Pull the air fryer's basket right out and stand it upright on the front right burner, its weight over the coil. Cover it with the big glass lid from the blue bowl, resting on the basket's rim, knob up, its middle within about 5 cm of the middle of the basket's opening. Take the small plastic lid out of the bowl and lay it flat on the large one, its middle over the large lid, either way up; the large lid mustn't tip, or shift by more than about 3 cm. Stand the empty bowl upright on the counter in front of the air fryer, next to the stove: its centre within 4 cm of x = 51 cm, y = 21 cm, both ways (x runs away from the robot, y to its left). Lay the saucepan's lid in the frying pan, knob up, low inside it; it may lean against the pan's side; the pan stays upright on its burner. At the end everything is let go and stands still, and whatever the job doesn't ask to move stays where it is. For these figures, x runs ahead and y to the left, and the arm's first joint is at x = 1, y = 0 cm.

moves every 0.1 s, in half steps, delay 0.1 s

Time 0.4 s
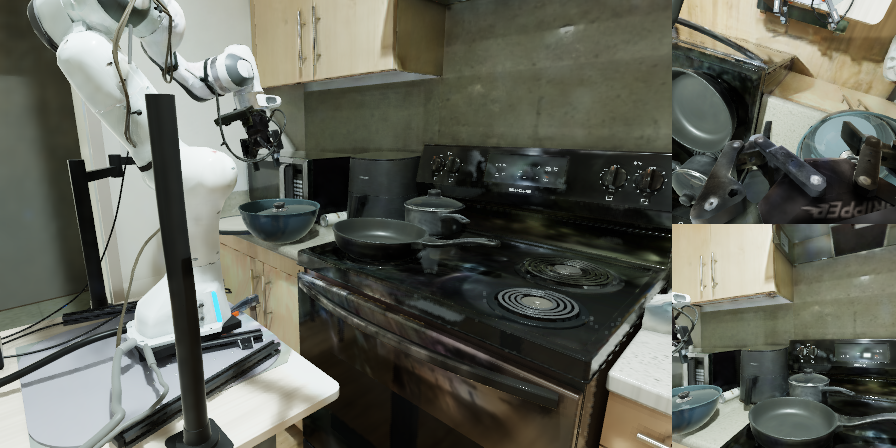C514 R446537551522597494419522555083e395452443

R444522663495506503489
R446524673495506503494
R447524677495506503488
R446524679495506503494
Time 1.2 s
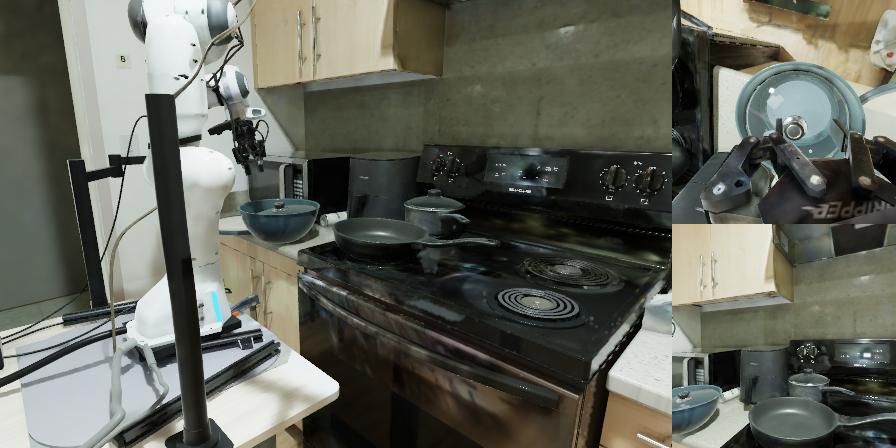C514 R427544597523597490421525556060e421451487

R439528668493508504489
R440532664493510504494
R457546634492508502492
R472556608494508501500
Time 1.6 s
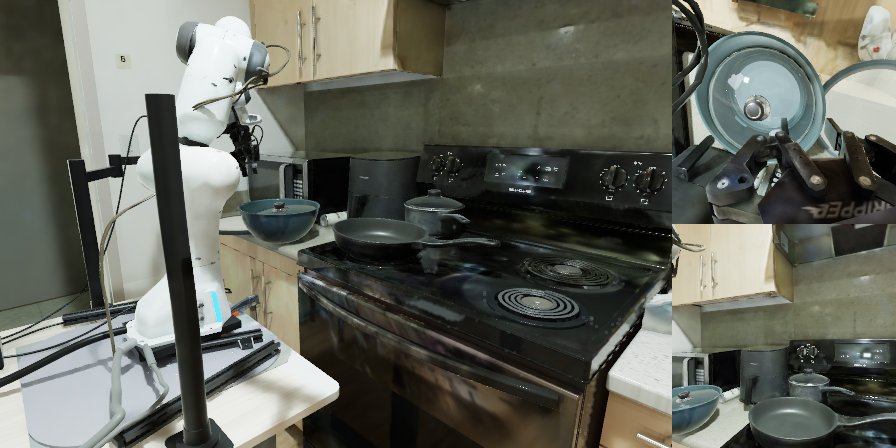C514 R417550619521597487421525557048e431464510

R490566571496508499500
R506568546497506496500
R513554522499504496500
R515540511
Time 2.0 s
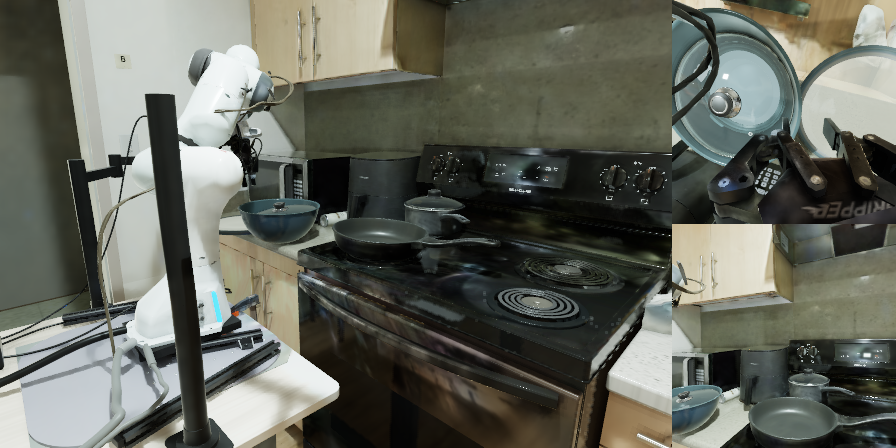C514 R415562627519597483422525557045e431475522

R510516510503504495500
R508502509503502495500
R506496507505502495500
R506494507505502495500
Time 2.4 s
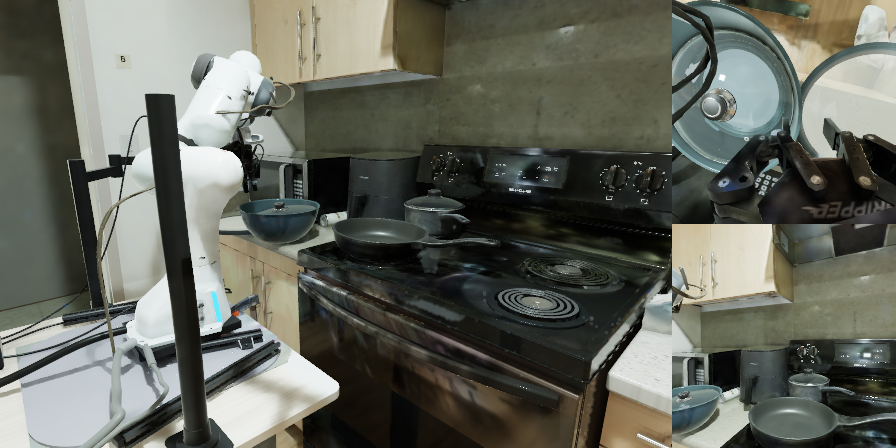C514 R416565627518597483422525558045e432477524

R506494507505502495500
R506494507503502493500
R505494505503500495500
R503494504
R502494502
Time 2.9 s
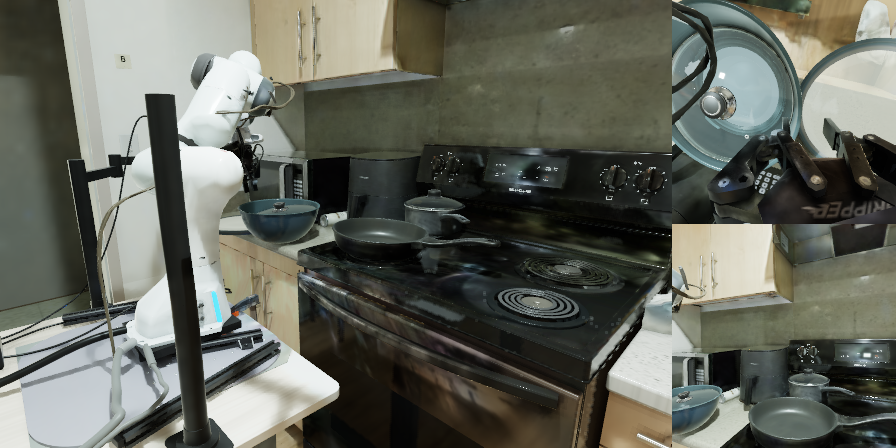C514 R416565628520597484423526559045e431477524

R504496499
R504496499
R502496500
hold
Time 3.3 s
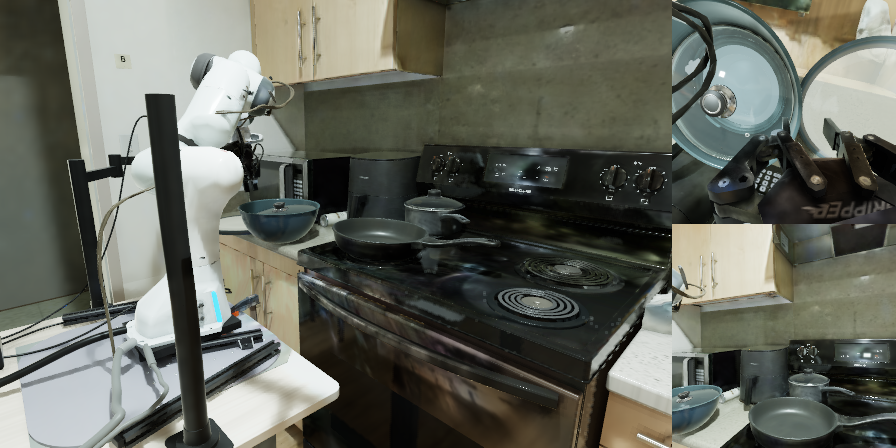C514 R417564628520597484423526559045e431477524

hold
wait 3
R503516495
R507532492
R512562487
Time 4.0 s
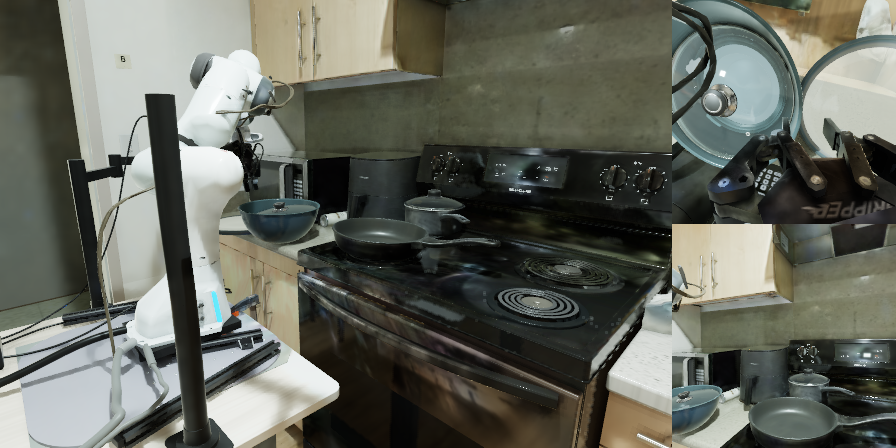C514 R417565628521597484423526559045e431477524

R517586482
R516588480
R515580483
R509564486
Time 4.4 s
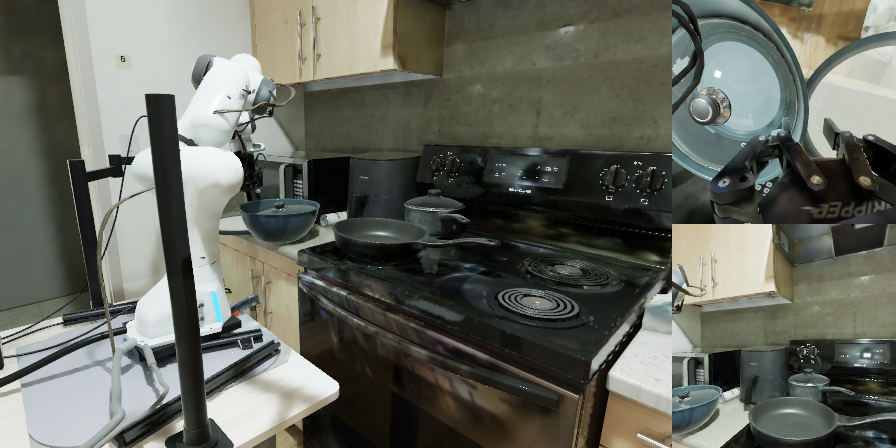C514 R420576626521596484423527558045e432477524

R506554491
R503536495
R500524498
R498514500
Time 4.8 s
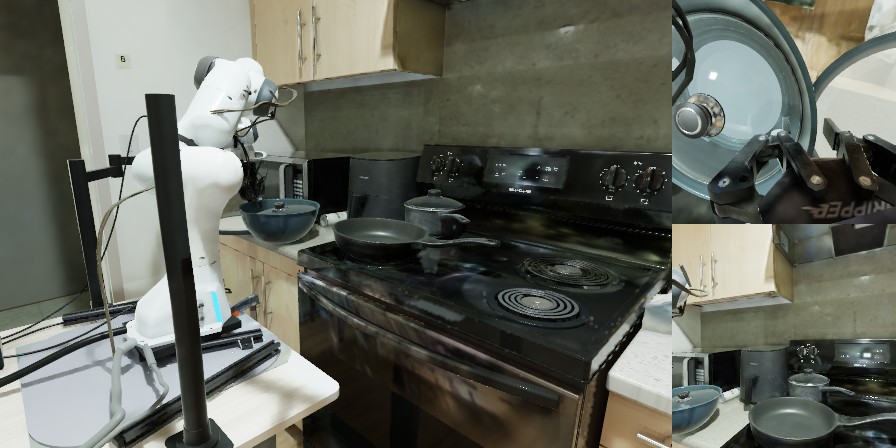C514 R421581625521596484423527558045e433478524

R496510501
R496510501500502502460
R496510501500502502460
R496510501500502502460
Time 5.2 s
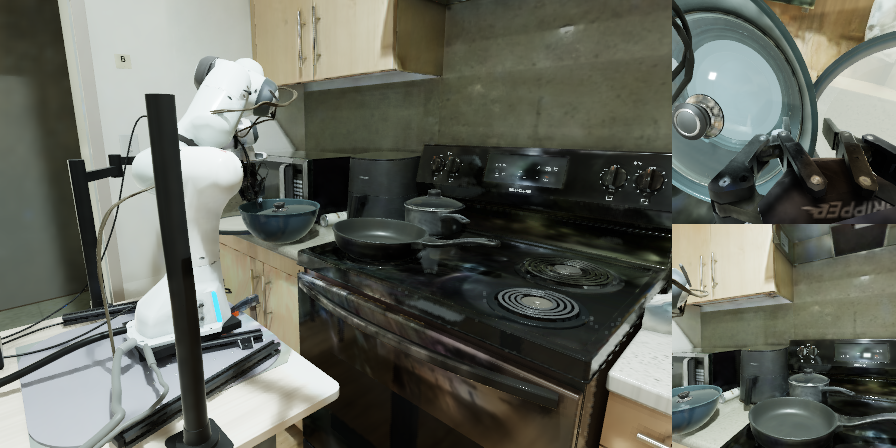C514 R421582625521596484423527559028e434478524

R496506501500500502472
R496502501500500502487
R501500496498500500494
R501498496498500498495
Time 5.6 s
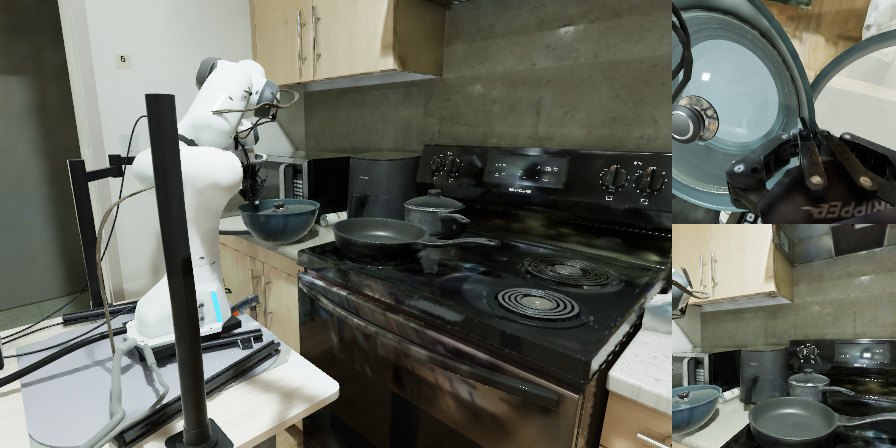C514 R420583625520597485423525559006e434479524

R501500496498500498495
hold
hold
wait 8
R502484500
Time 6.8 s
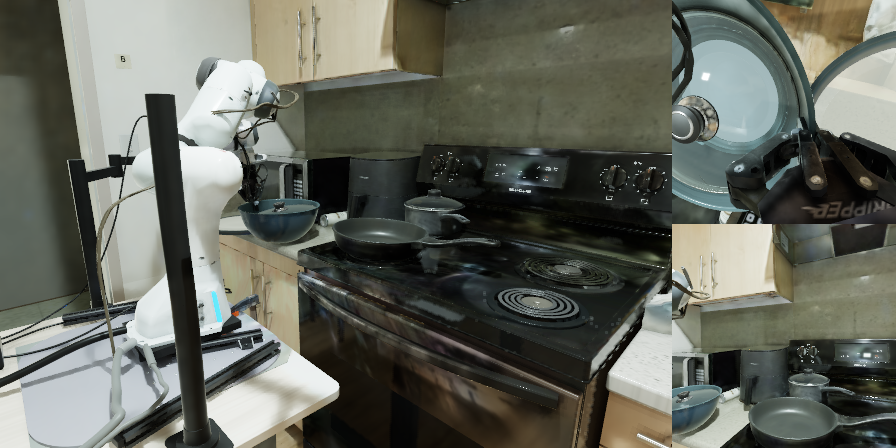C514 R420583625521597484423526559006e434479525

R502470502
R502444500
R502420500
R503378495
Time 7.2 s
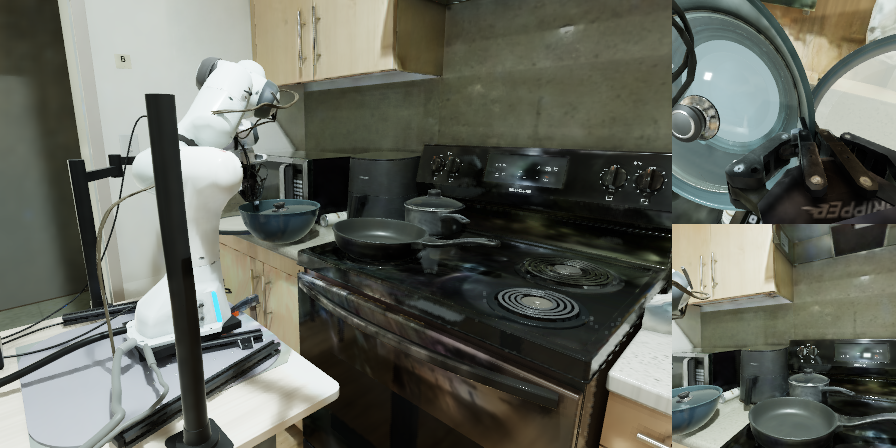C514 R421582624521596482424528559007e434478524

R504342489
R510316480
R515306472504496501493
R525320462504494501493
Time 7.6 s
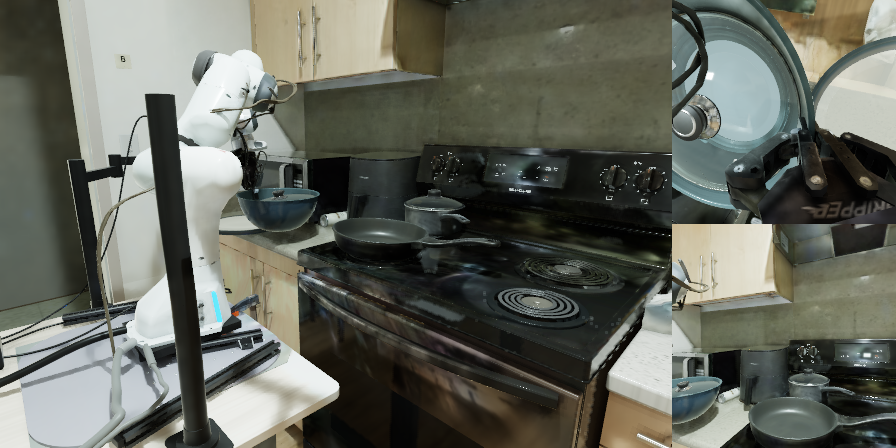C514 R421565622521596482425528560007e433473520

R531338455504494501493
R546364439504494501493
R560384426504494501493
R581408401504494501493
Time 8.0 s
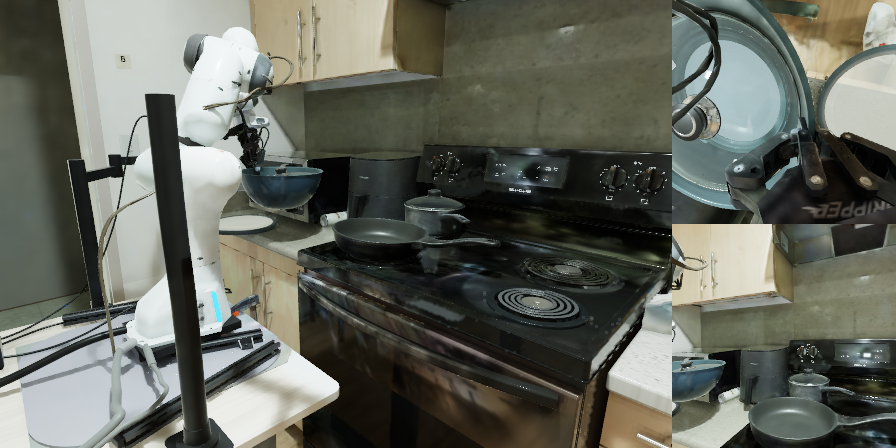C514 R427547616520596482425527561007e432464510

R598424383504494499493
R613442368506494499493
R622454360507494496493
R625462355509494496493
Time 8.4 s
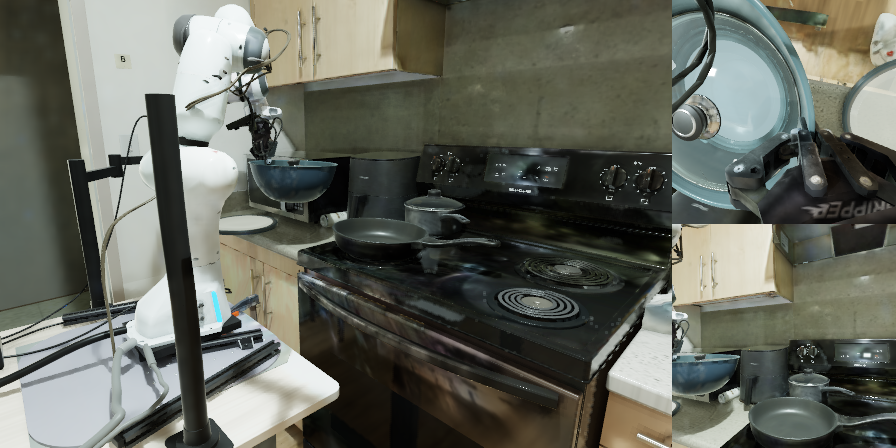C514 R441541600517596479424526560007e430455496

R629464354511494494493
R627464357511494494493
R626462359513494493493
R625460363513496493493
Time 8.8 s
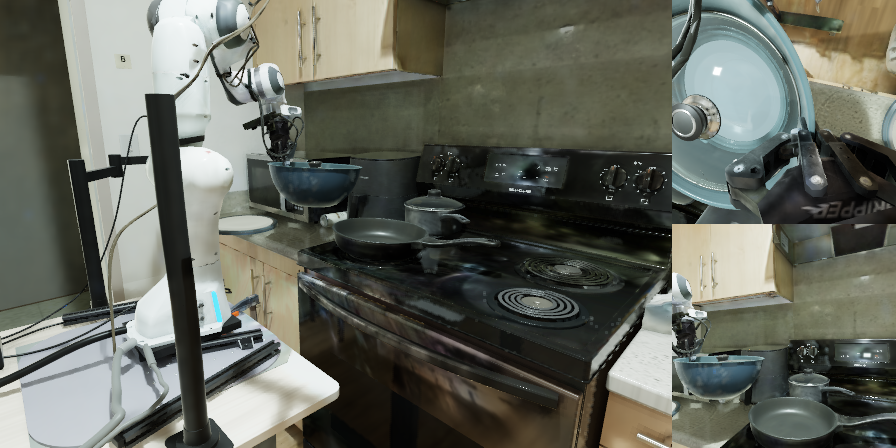C514 R461542579517596478424527559007e423448480

R625460365515496493493
R625464374515494493493
R624470382515494493493
R618480402515494493493
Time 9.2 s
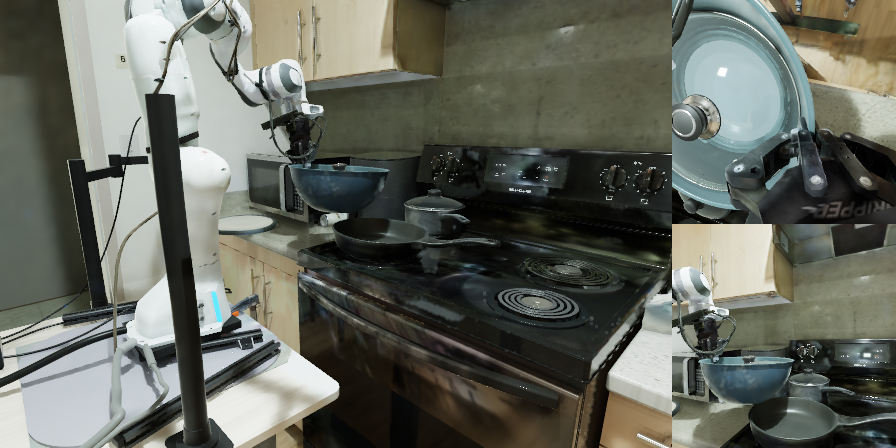C514 R479542558517596478424527559007e417446470

R612490419514494491493
R604498439514492491493
R600502452512492489493
R588496469512492487493
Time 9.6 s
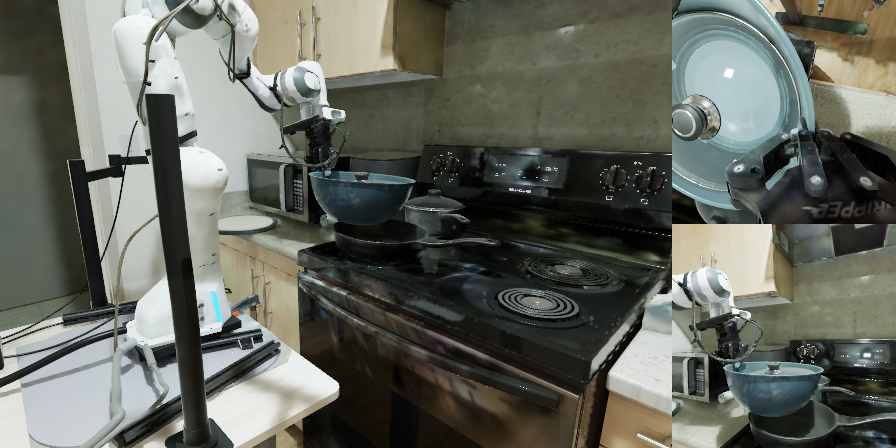C514 R493547545514597479424524561007e416446466

R576488482509492486493
R557478500509490486493
R543470511510490488493
R534464515510490488493
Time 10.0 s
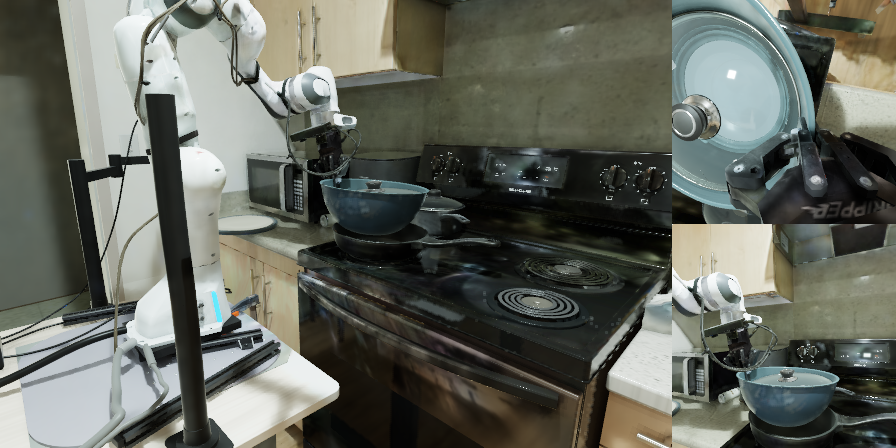C514 R499550541514597480424524561007e417446466

R532462516510490488493
R532460516510492488493
R532460516509492486493
R529462510508492488493
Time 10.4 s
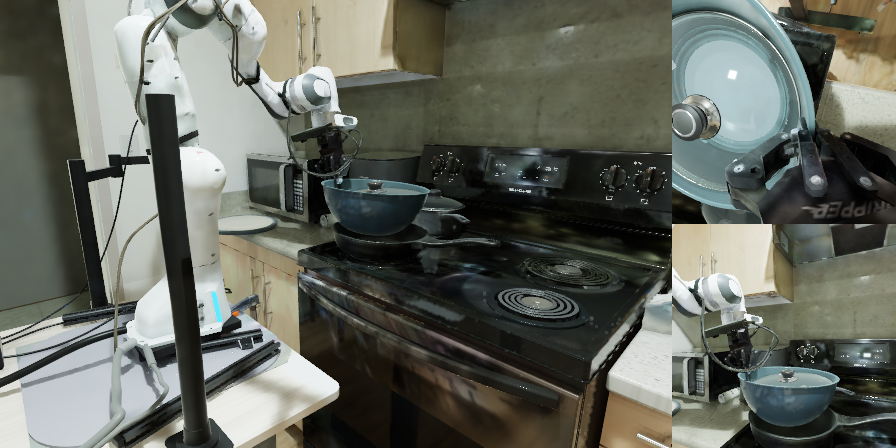C514 R501550542516597482424524560007e417446466

R519466504504494491493
R510476500503498495493
R504488497
hold
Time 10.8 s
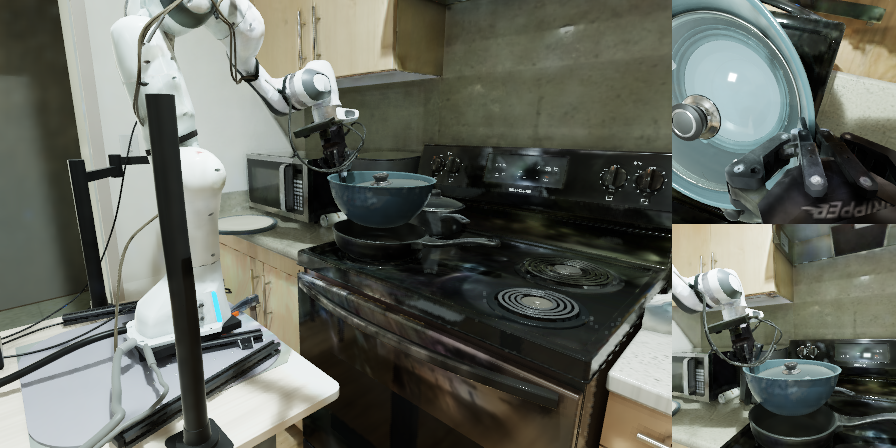C514 R503545543521597485423526559007e416446465

R498504498
R498508498
R497508496
R498508498
R498506498
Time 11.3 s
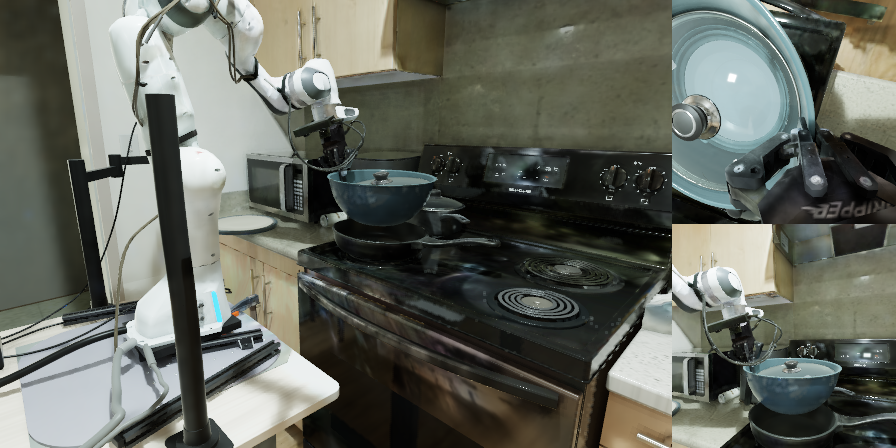C514 R503545542521597485423526559007e415446464

hold
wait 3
R500512502
R500522502
R501548504
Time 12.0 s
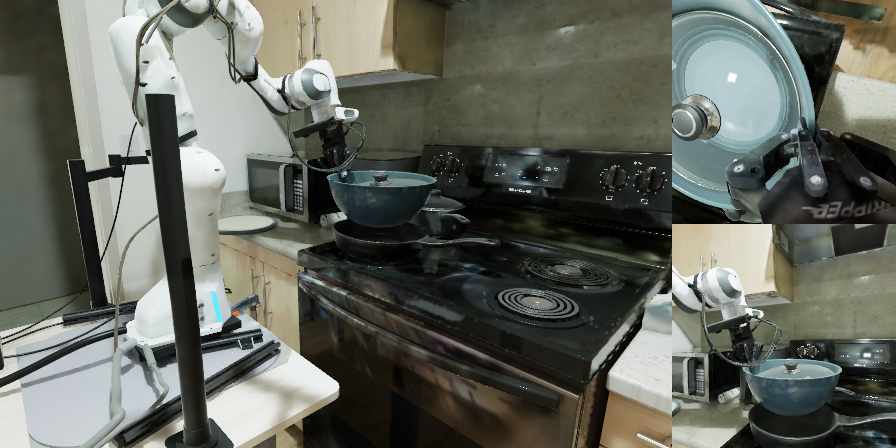C514 R503546542520597484423526559007e416446465

R501568506
R503582505
R503584505
R503572505
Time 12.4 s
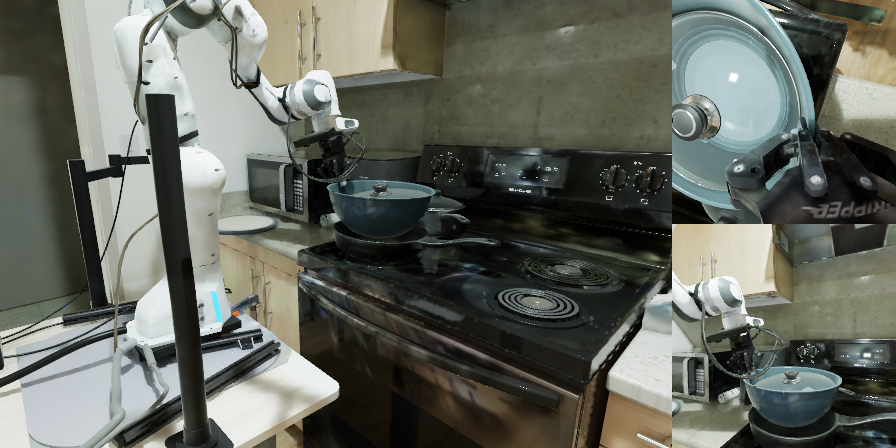C514 R503556542520597484422525557007e419446467

R503558505
R502544508
R501536506501504496493
R501522506501504496493
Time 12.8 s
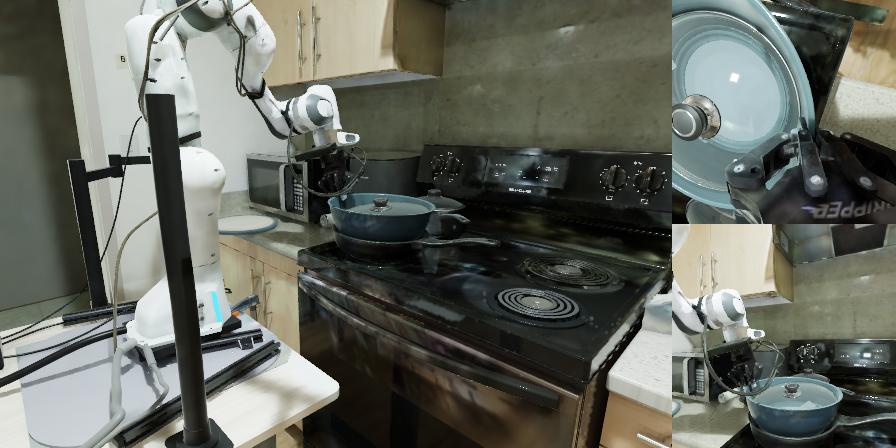C514 R503564542519597484422525557007e422446469

R499514504501504496493
R497510505
R497510505
R497510505
R497510505
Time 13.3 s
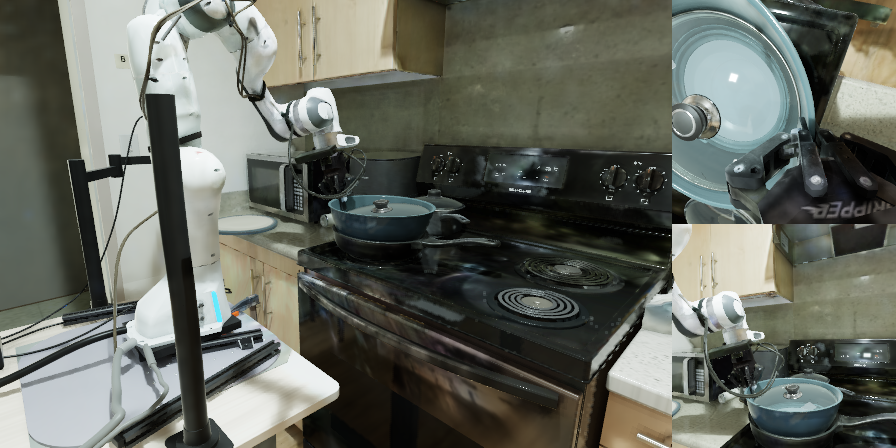C514 R503564542520597484422526557007e423446470

R496510503
R496508501
R496506501
R498506500
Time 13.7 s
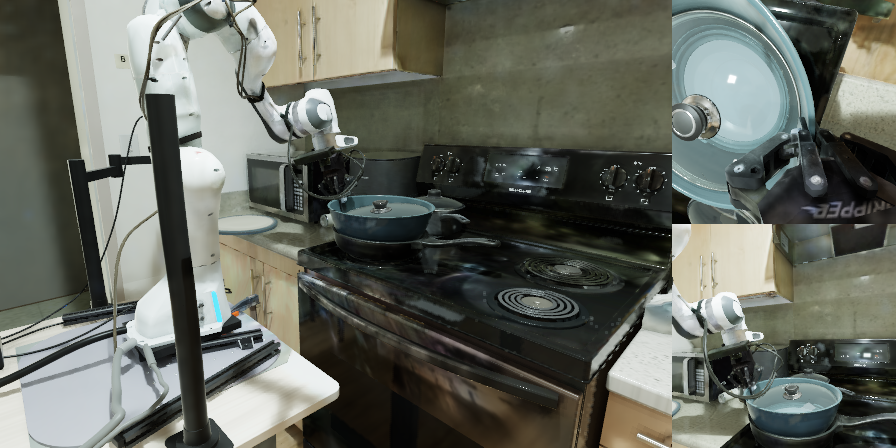C514 R503565543521596485423526558007e423446470

R498504498
R498504498
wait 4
R498502498500502502534
R498502498500502502534
R498502498500502502534
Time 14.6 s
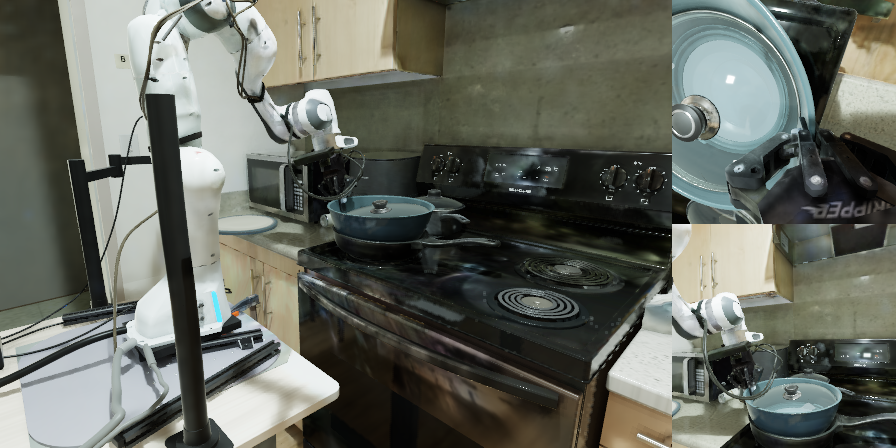C514 R503565543521596484423526559018e423446470

R498502500500500502521
R495490503498500502509
R491478504
R486448509
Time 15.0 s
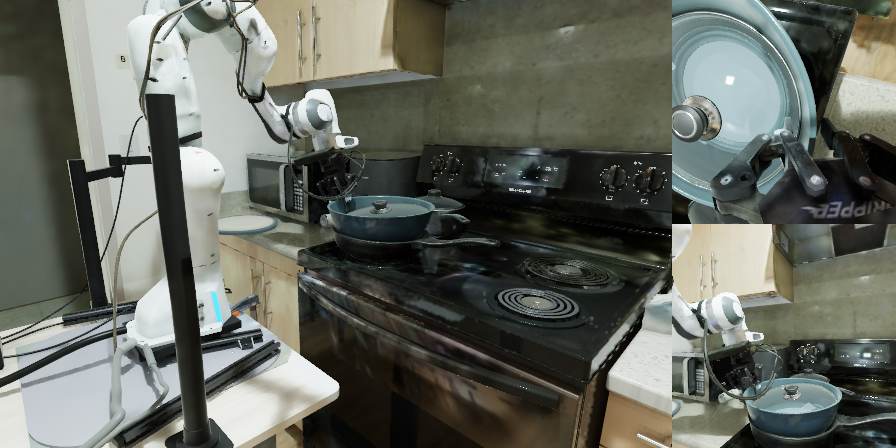C514 R504565543521596484424526559040e422446470

R476422513
R472408532504500501500
R471404547510500500500
R479424576522502499509
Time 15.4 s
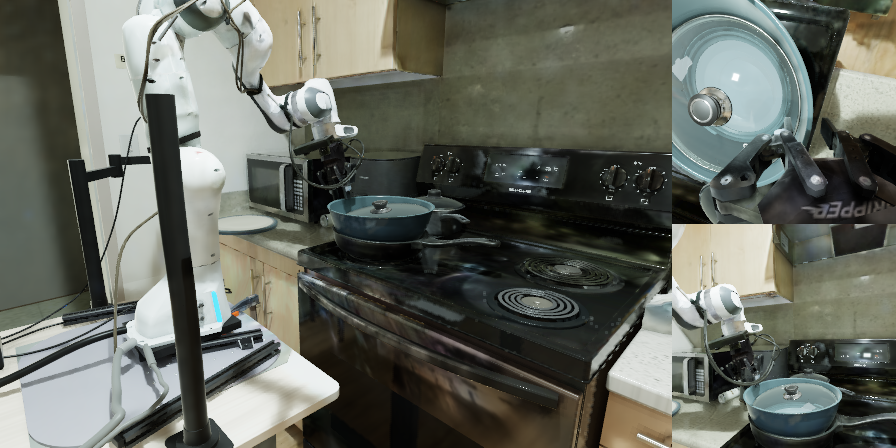C514 R503554547523596486425527561040e420446468

R488444599532504497509
R500464627542506495517
R509478651550510494509
R516494662548510496517
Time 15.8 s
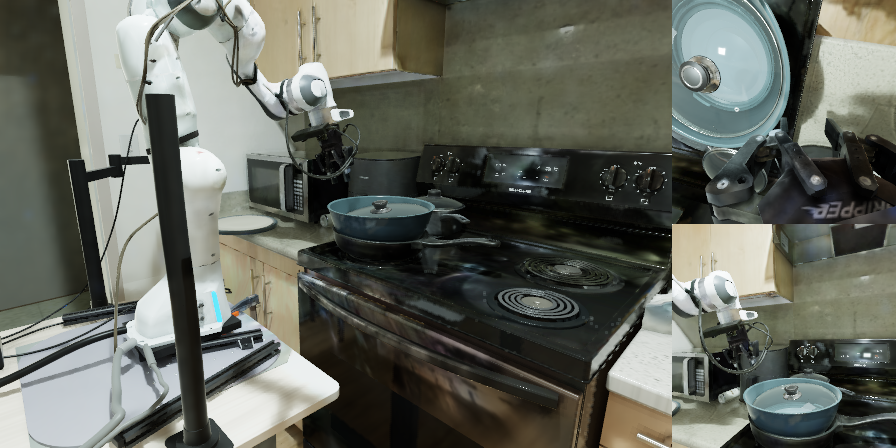C514 R503544562528596504428519567058e419446468

R519508670547510498509
R525526658539508500512
R529538647531506502500
R533552630520504500500
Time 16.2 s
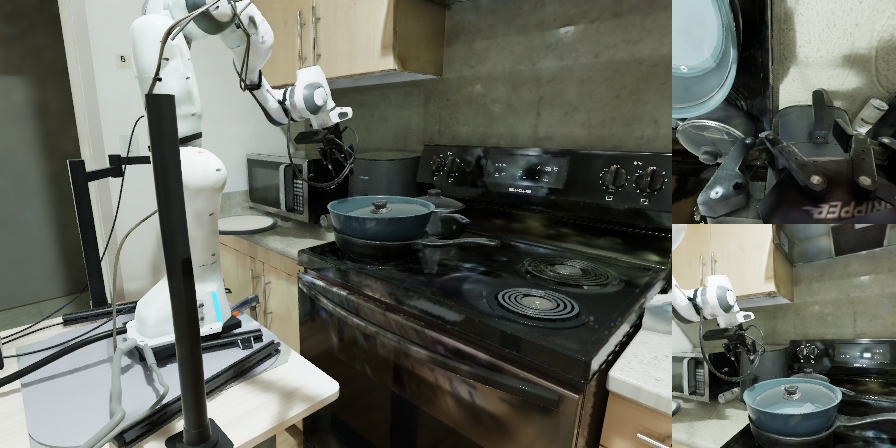C514 R506545584532592523432505573070e426447474

R536558623516502501500
R536566613511500502500
R536570605507500503500
R532560585
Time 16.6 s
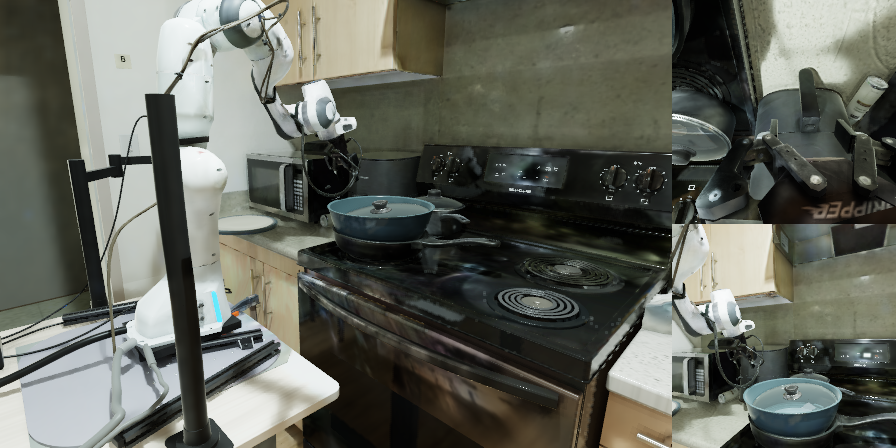C514 R511552598533590529433501574071e438451484

R527550568
R520532545
R512518528
R508508519
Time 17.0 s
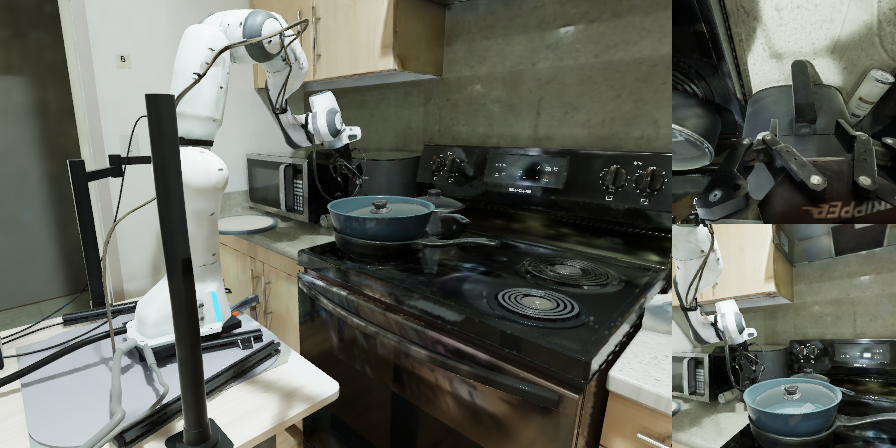C514 R514558605531590529433499574071e445455490

R505504513
R502506510
R502508508
R501508506
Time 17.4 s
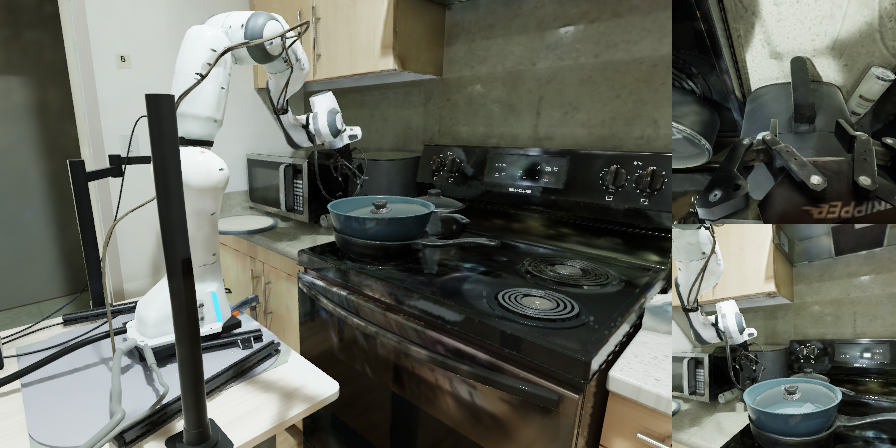C514 R514558606532590529433500574071e445456490

R503506505
R503502504
hold
hold
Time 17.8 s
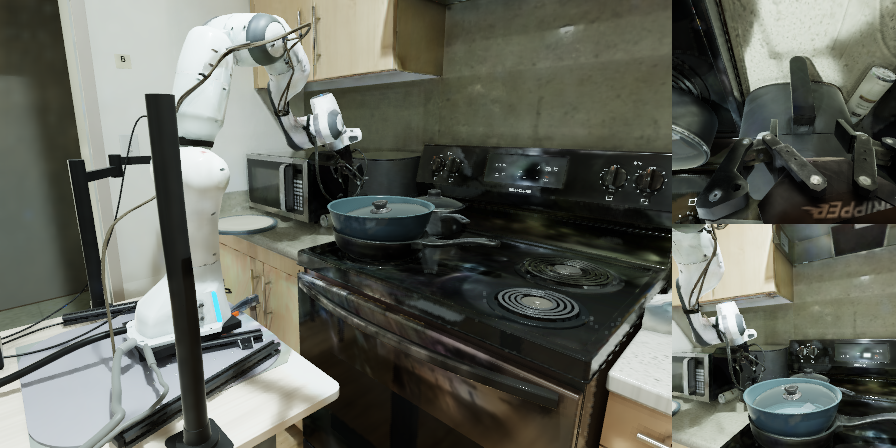C514 R514559607532590529433500574071e446456491

hold
hold
R503512504
R508526509
R516554519
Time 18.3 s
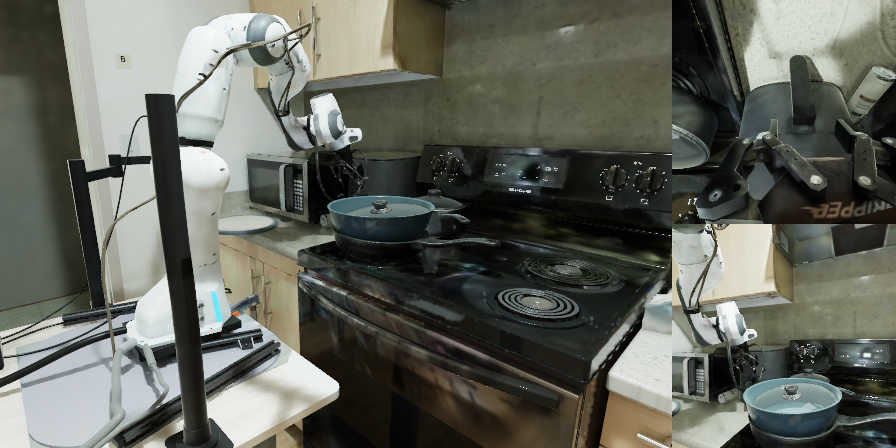C514 R515559607532590529433500574071e447457492

R525576530
R525580533
R525574533
R523558530
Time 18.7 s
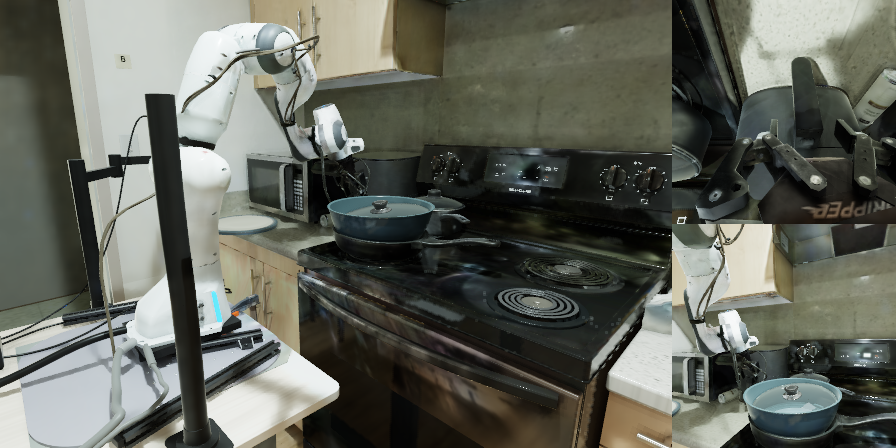C514 R517570610532590529433500574071e451461497

R519542525
R513522516
R508508509
R505498505
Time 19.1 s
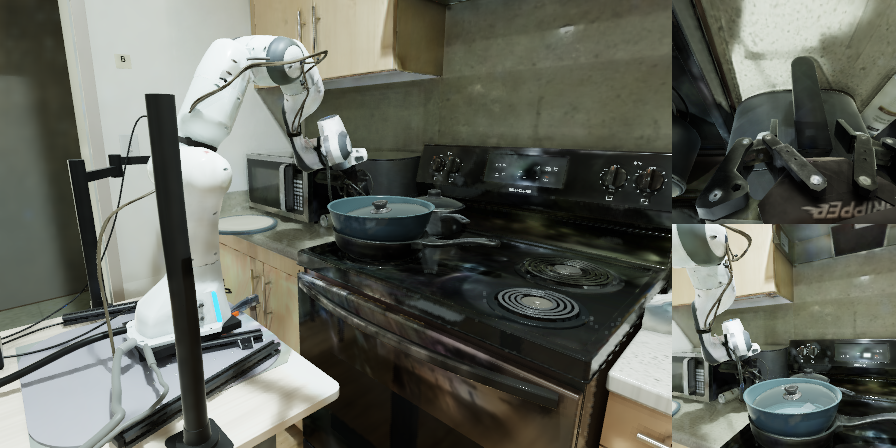C514 R520576613532590529432500574071e455465501

R502494502
R502496500
hold
R500500498500500500460
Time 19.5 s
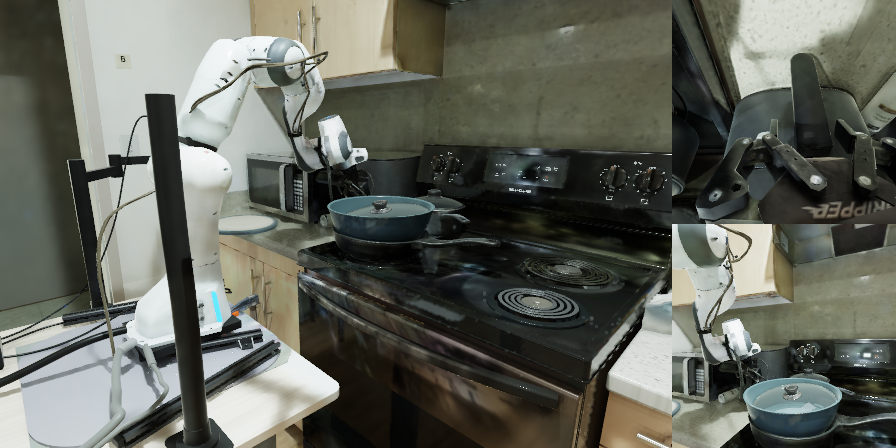C514 R520576613532590530433500574071e455466501

R500500498500500500460
R500500498500500500460
R500500498500500500460
R500500498500500500462
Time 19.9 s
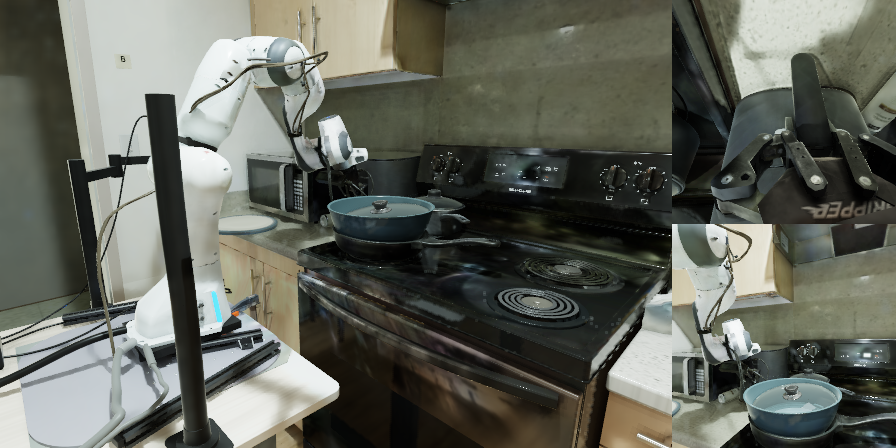C514 R520576613532590530432500574035e455466501

R500500498500500500466
R500500498500500500466
R495496497500500500466
R491492496
R484490491
R479490486
R466488474
R454488465
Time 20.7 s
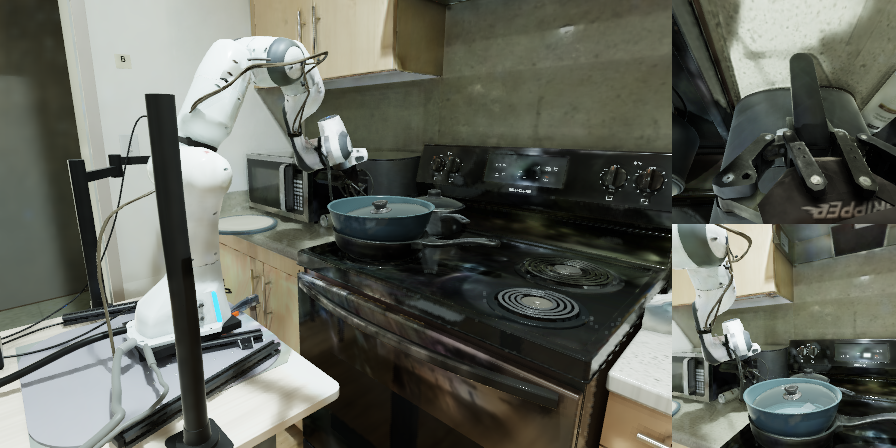C514 R520576613532590530433500574035e454465501

R443488455
R438488448
R437488444
R439488441
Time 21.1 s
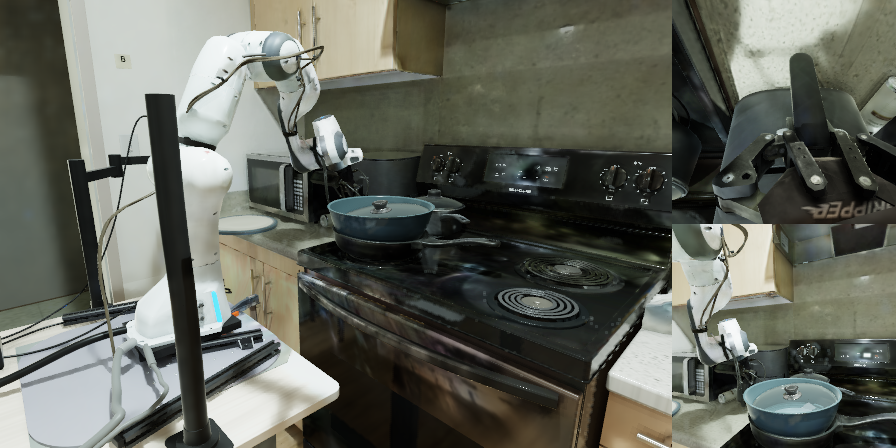C514 R514576609532590530433499574035e451462499

R435488436
R430488429
R425488424
R420488419
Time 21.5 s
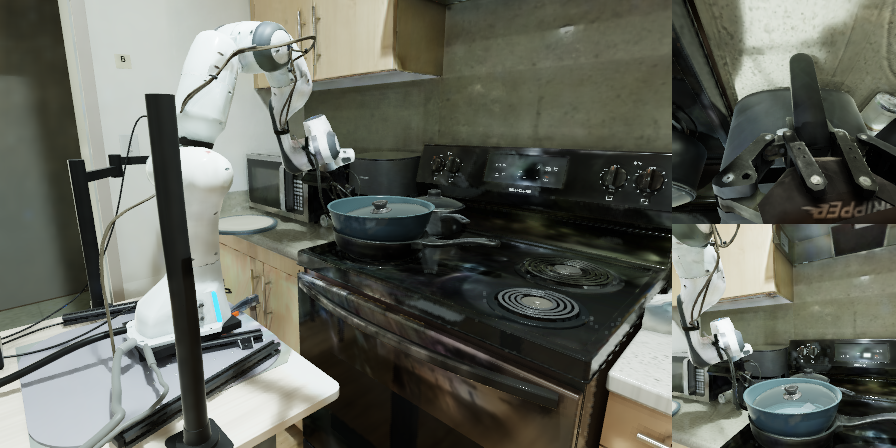C514 R506576603532590530433499574035e447458495

R417486415
R417486415
R419484415
R421482416
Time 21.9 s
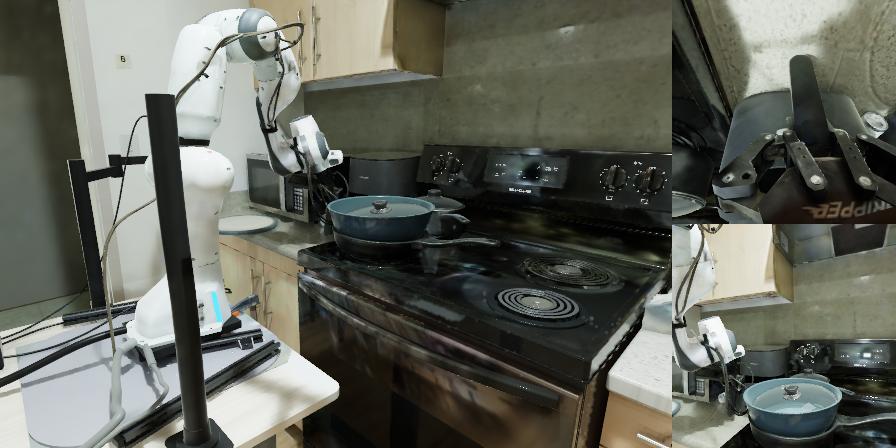C514 R495577593531590529433499574035e440454489

R422482420
R424482422
R425484426
R426484430
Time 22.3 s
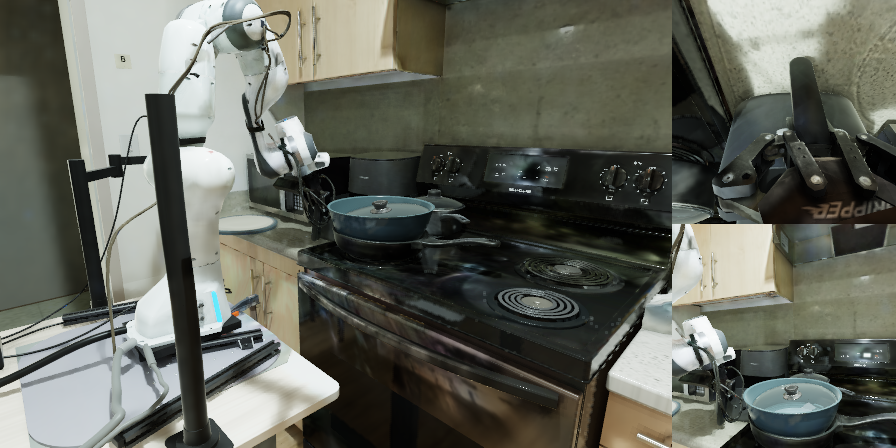C514 R484579583531591528433500574035e434450483

R429486433
R429488435
R439486445503500495490
R450482455503500495490
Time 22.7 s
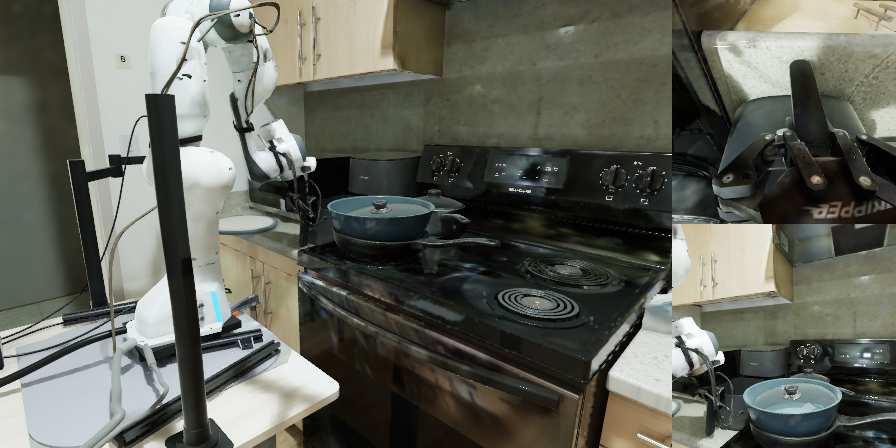C514 R475581575531591529433499574035e430448478

R465484469
R475484477
R485486485
R487488488
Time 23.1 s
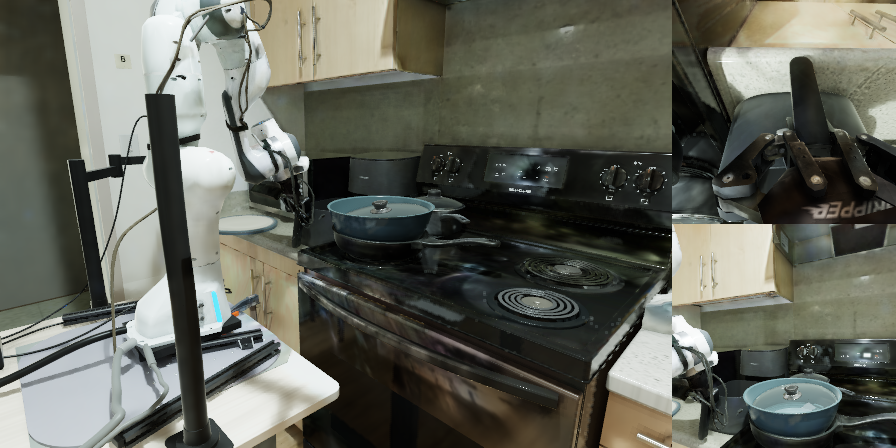C514 R472580572531590529433499574035e427447475

R489488488
R489488488
R490488490
R492490491
